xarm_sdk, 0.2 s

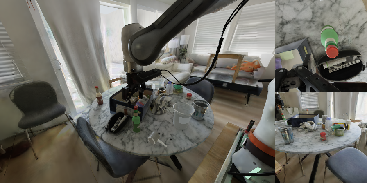R 476 246 215, 0 0 -100, -16 99 0, 88. Camera 102 508 503, 72 -54 -44, -61 -79 -4
arm.set_servo_cartesian([476.0, 245.7, 214.9, 180.0, -0.3, -170.9])
arm.set_gripper_position(850)

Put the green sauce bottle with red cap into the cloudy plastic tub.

arm.set_servo_cartesian([476.4, 244.3, 209.1, 180.1, -0.3, -171.0])
